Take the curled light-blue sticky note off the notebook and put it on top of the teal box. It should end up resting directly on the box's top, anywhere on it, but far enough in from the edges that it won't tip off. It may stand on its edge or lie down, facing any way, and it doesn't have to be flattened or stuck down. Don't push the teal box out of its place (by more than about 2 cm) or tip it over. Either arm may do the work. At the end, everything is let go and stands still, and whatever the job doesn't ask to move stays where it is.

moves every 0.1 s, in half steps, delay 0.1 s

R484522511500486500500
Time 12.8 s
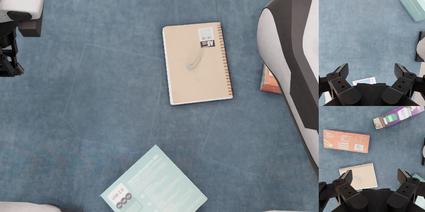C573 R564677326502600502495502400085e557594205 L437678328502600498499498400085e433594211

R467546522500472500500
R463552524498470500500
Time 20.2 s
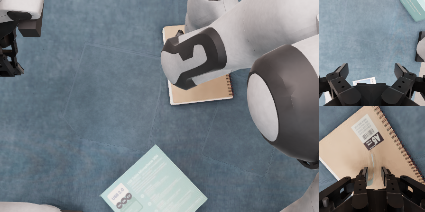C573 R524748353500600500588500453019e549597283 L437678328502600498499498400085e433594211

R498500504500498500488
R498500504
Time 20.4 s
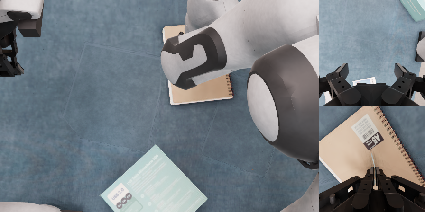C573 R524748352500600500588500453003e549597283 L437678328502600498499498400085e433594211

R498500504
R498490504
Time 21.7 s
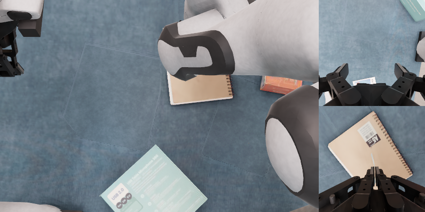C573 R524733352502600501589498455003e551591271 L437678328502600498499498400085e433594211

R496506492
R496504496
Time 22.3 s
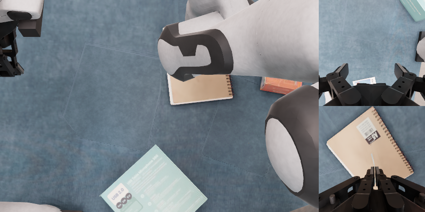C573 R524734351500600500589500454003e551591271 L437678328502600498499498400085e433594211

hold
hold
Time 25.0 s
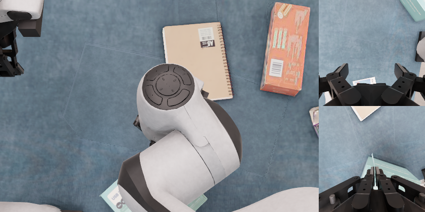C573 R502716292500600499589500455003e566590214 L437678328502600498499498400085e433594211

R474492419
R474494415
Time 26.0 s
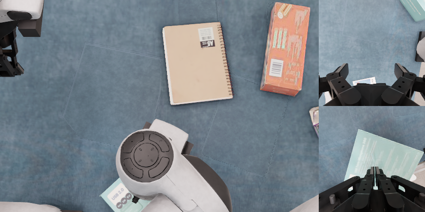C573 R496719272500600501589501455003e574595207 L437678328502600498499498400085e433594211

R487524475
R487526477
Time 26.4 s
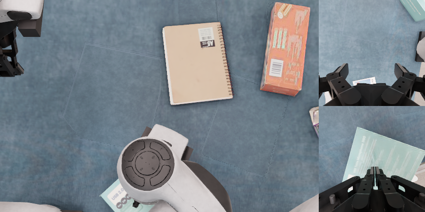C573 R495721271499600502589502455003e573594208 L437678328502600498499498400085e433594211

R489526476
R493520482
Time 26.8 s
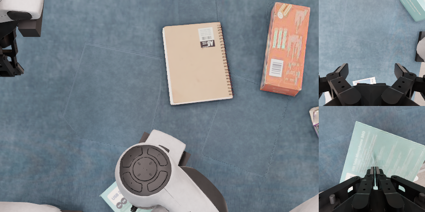C573 R494724269499600501589502455003e571593210 L437678328502600498499498400085e433594211

R496508492
R496508492
R496506492
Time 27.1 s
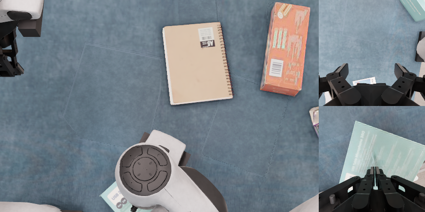C573 R494724269499600501589501455003e570593210 L437678328502600498499498400085e433594211

R494504494
R494502494
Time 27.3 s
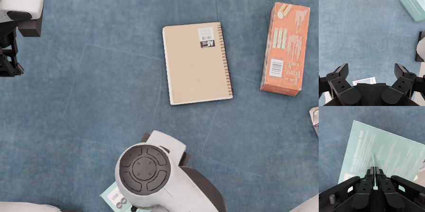C573 R495725269500600500589500454003e570592211 L437678328502600498499498400085e433594211

R492498496
R492496496
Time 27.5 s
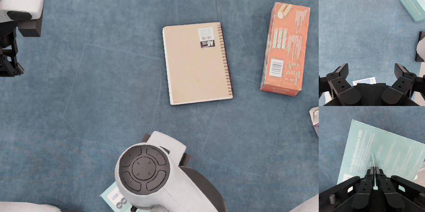C573 R495725269500600500589500454003e569592211 L437678328502600498499498400085e433594211

R492494498
R494496500
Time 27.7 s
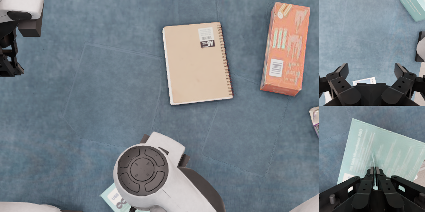C573 R494725268500600500589500454003e569592212 L437678328502600498499498400085e433594211

hold
hold
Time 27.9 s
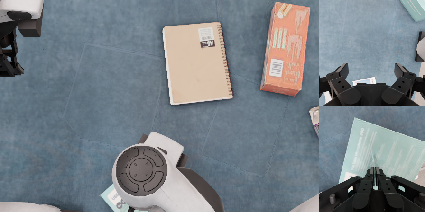C573 R494725268500600500589500454003e569592212 L437678328502600498499498400085e433594211

hold
hold
R502500500500500498540
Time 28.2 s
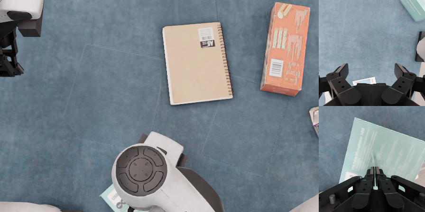C573 R493725268500600500589501454003e569592211 L437678328502600498499498400085e433594211

R502498500500500498540
R502496498500500500540
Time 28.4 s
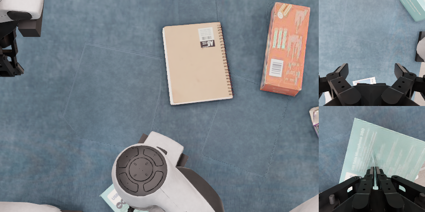C573 R494725268500600500589500454010e569592211 L437678328502600498499498400085e433594211

R502494500500500500540
R500480500500500500540
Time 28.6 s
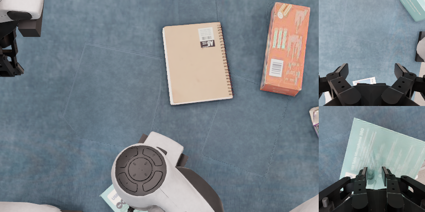C573 R494725268500600500588500453034e569592211 L437678328502600498499498400085e433594211

R502466500500498500540
R500438502502498500533
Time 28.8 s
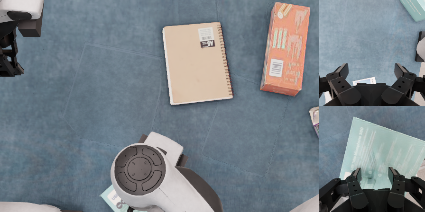C573 R494725268501600499588499453058e569592211 L437678328502600498499498400085e433594211

R502414508504498502521
R507400514506498504509
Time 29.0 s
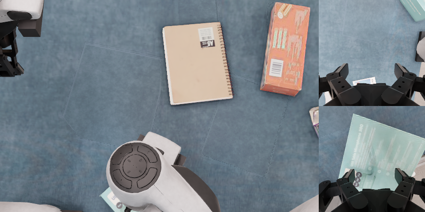C573 R493722266501600497588497453080e570593210 L437678328502600498499498400085e433594211

R511394518510498504500e580570410
R517408519510498502500e566564421
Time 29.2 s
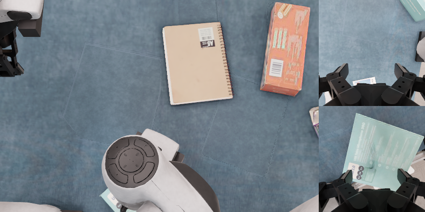C573 R491716266500600495588497453085e574595206 L437678328502600498499498400085e433594211

R521424519512496499500
R521450521512496499500
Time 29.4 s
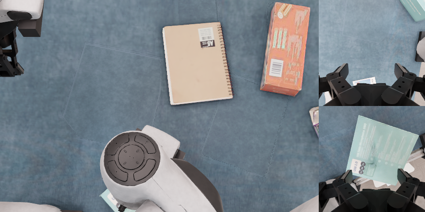C573 R491710266499600496588498452085e578599201 L437678328502600498499498400085e433594211

R521470519510496500500
R521482517508496498500
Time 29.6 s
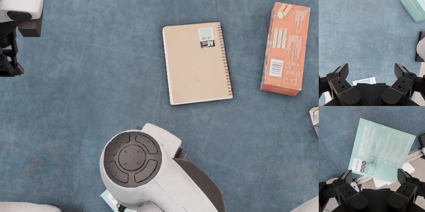C573 R491707266499600497588500452085e579601198 L437678328502600498499498400085e433594211

R521488515506496498500
R521490515506496498500
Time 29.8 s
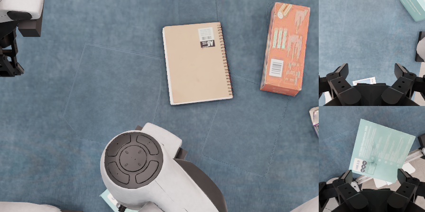C573 R491706266499600497588500452085e580602198 L437678328502600498499498400085e433594211

R519488515506496498500
R517490511506496498500
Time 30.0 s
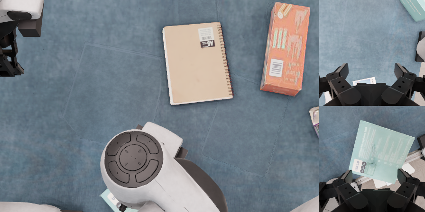C573 R492706267500600498588499452085e580602198 L437678328502600498499498400085e433594211

R512492507
R508496504
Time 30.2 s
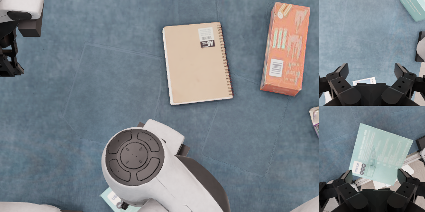C573 R493705268500600499588499453085e581602197 L437678328502600498499498400085e433594211

R504500500
R504502500
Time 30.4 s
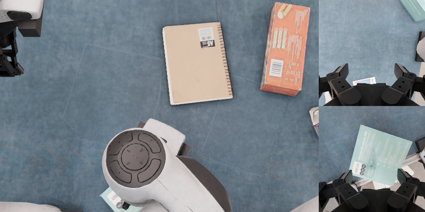C573 R493704268500600500588500453085e581603196 L437678328502600498499498400085e433594211

R502504498
R502506496
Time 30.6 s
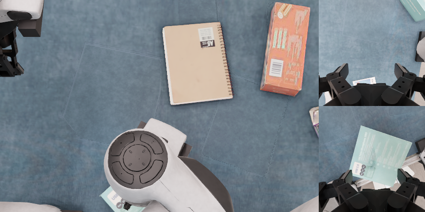C573 R494704269500600500589500453085e582603196 L437678328502600498499498400085e433594211

R500504496
R498502496
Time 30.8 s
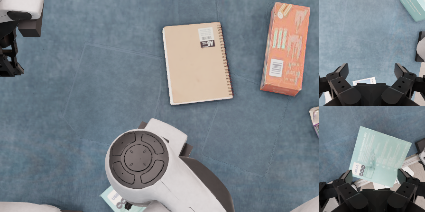C573 R494705269500600500589500453085e582604196 L437678328502600498499498400085e433594211

R496502496
R496502496
R496500498
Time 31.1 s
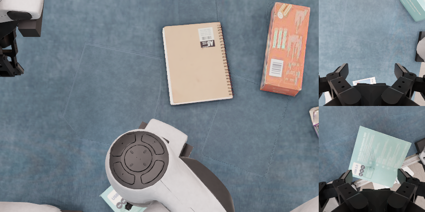C573 R494705269500600500589500454085e582604196 L437678328502600498499498400085e433594211

hold
hold
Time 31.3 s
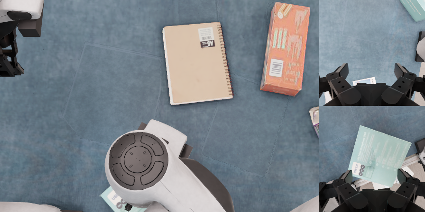C573 R494705268500600500589500454085e582604196 L437678328502600498499498400085e433594211

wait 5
R505502530
R515502557
R517502563
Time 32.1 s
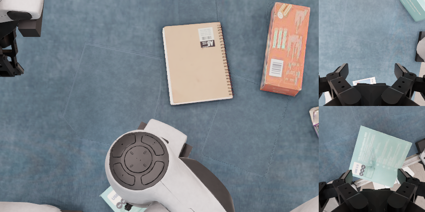C573 R494704269500600501589501454085e582603196 L437678328502600498499498400085e433594211

R528504577
R534506584
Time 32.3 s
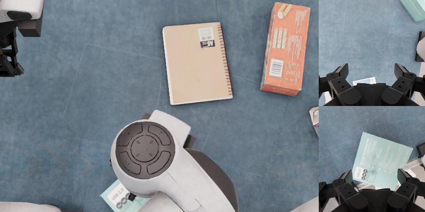C573 R495704274499600502588502453085e581603196 L437678328502600498499498400085e433594211

R540506594
R532506577
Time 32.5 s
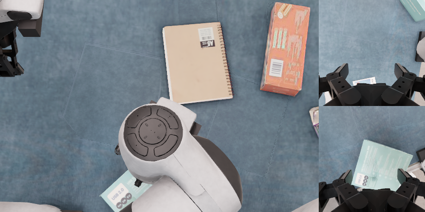C573 R498704279499600502588502453085e578601197 L437678328502600498499498400085e433594211

R536504576
R540502576
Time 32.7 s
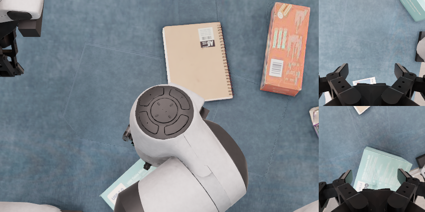C573 R501704285499600502588502453085e575600198 L437678328502600498499498400085e433594211

R546498584
R537496572
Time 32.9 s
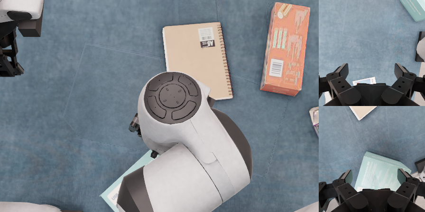C573 R504705290499600502588501453085e572598200 L437678328502600498499498400085e433594211

R543494572
R545494570
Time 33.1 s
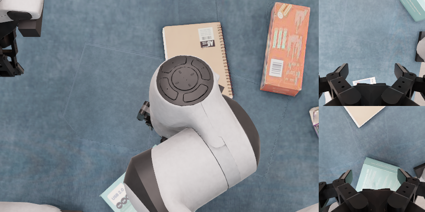C573 R508704295499600502588501453085e570597201 L437678328502600498499498400085e433594211

R549494568
R545494562
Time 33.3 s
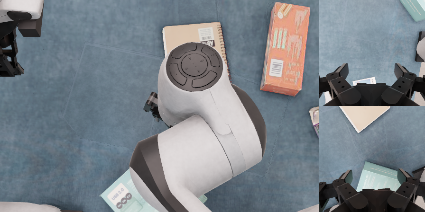C573 R511704299500600502588501453085e568596202 L437678328502600498499498400085e433594211

R534496548
R528496541e463484524
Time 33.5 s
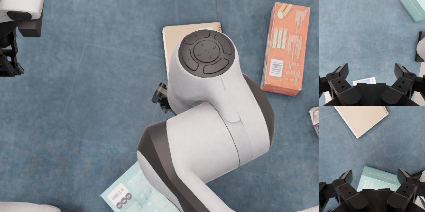C573 R514703303499600502588501453085e567595204 L437678328502600498499498400085e433594211

R526496535e467488522
R526496533
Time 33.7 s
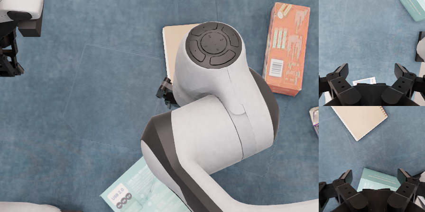C573 R516703305499600501588501453085e565595204 L437678328502600498499498400085e433594211

R523496531
R521496529
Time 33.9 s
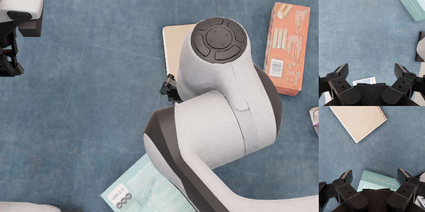C573 R518703306499600501588501453085e564595204 L437678328502600498499498400085e433594211

R519496527
R519496527
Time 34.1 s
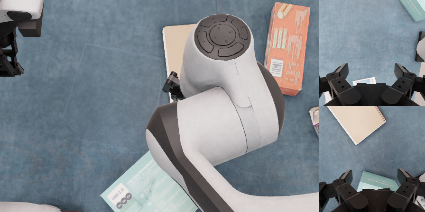C573 R519703307500600502588501453085e564594205 L437678328502600498499498400085e433594211

R521498527
R517498523
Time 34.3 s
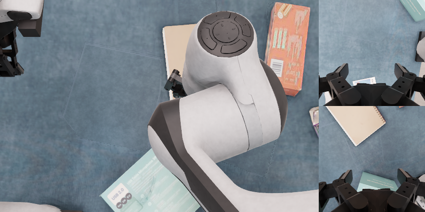C573 R520702308500600502588501453085e563594205 L437678328502600498499498400085e433594211

R513498519
R509500518
